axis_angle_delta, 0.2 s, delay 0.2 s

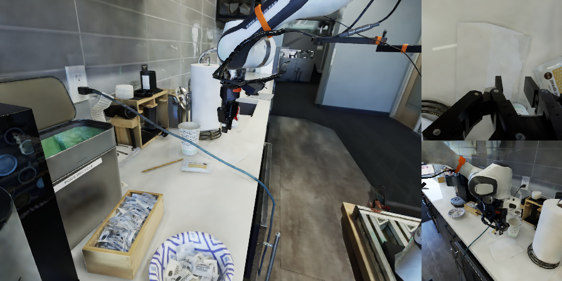R 557 -263 125, 0 0 -100, 14 99 0, 34. Camera 370 478 403, 29 -87 -40, -94 -34 6

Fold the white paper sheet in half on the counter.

position: -0.4 -0.2 0.7; rotation: 0.44 0.75 0.50 0.5; gripper: 3.3
